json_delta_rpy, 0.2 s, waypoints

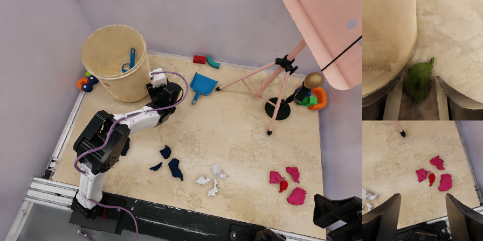R 165 -350 315, 79 -21 -58, -26 -97 0, 59. L 532 195 26, 78 50 -37, 54 -84 -1, 43. Camera 150 5 751, 32 7 -94, 19 -98 0

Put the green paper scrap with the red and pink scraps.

{"right": {"position": {"x": 0.1, "y": 0.1, "z": 0.0}, "rotation": {"roll": 0.0, "pitch": 0.1, "yaw": 0.1}, "grip": 0.67}, "left": {"position": {"x": -2.3, "y": 1.1, "z": -7.3}, "rotation": {"roll": -0.4, "pitch": 1.2, "yaw": -0.7}, "grip": 0.47}}
